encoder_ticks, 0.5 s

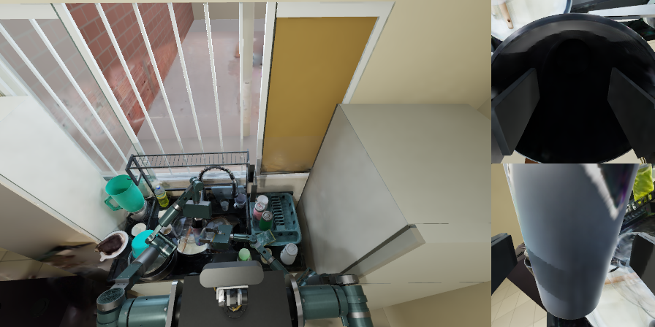R joints -83 98 54 -74 86 44 -64, 382 183 388, 15 98 -8, 86 -17 -48, 80. L joints -135 -93 132 -78 -57 132 -50, 416 208 434, -50 1 -87, -19 -98 10, 48. Camera -73 -21 1544, 65 -4 -76, -6 -100 1
1102,3163,2663,1202,3032,2548,1319,80,507,986,3548,1156,1396,3554,1480,48

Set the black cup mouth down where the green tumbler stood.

1127,3155,2634,1219,3060,2525,1313,80,498,989,3567,1161,1377,3538,1468,63
